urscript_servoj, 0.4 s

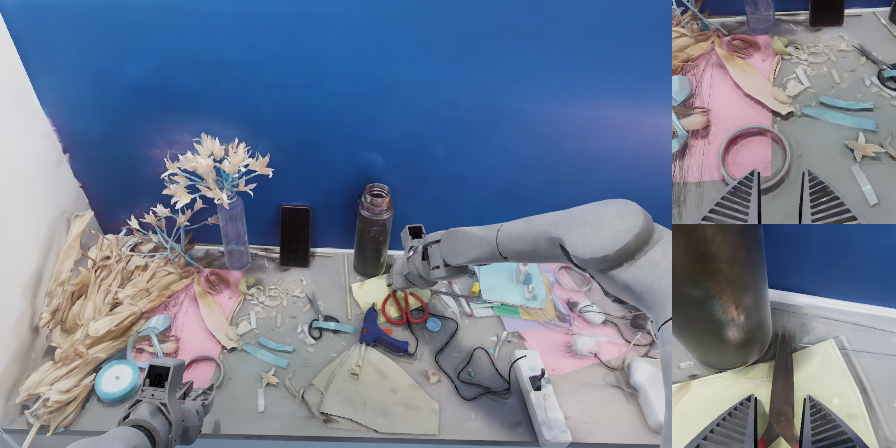R joints 23 -21 -141 -68 138 -10 -18, 714 -140 24, 54 10 -84, 18 -98 0, 34. L joints 122 46 -20 -150 -66 44 35, 380 264 93, 70 -7 -71, -11 -99 -1, 32. Camera -35 39 876, 75 -2 -66, 1 -100 3
servoj([0.4035, -0.3589, -2.4677, -1.1938, 2.4170, -0.1688, -0.3070]) # right
rq_move(182) # right
servoj([2.1317, 0.7979, -0.3410, -2.6214, -1.1571, 0.7735, 0.6076]) # left
rq_move(187) # left

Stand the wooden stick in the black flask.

servoj([0.3983, -0.3587, -2.4680, -1.1935, 2.4110, -0.1588, -0.3089]) # right
rq_move(175) # right
